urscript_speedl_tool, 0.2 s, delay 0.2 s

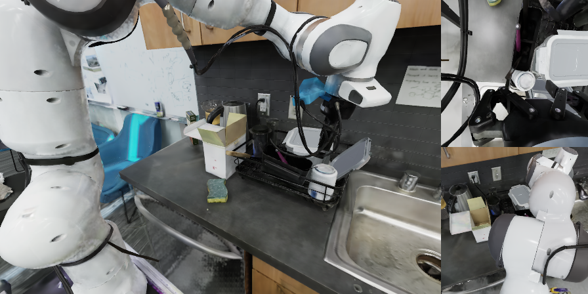R 267 287 509, -8 98 19, 49 -13 86, 82. Camera 504, -3 45 89, 100 7 0

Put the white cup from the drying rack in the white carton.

speedl(in_tool([-0.032, 0.003, 0.002, -0.02, 0.01, 0.13]), a=5)
rq_move(19)
